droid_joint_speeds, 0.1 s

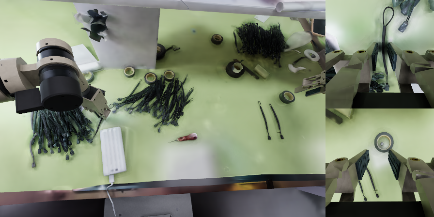R joints 68 61 74 75 1 32 -12, 594 -596 104, 20 -7 -98, -38 -93 0, 33. L joints -35 95 10 -68 -95 81 -46, 565 159 16, 0 0 -100, -44 -90 0, 17. Base. Head -8 65. Camera 344 -4 566, 40 -11 -91, -7 -99 8

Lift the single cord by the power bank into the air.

[0.00, 0.00, 0.00, 0.00, 0.00, 0.00, 0.00, 0.55, 0.00, 0.00, 0.00, 0.00, 0.00, 0.00, 0.00, 0.98, 0.000, 0.000, 0.00, 0.00, 0.00]
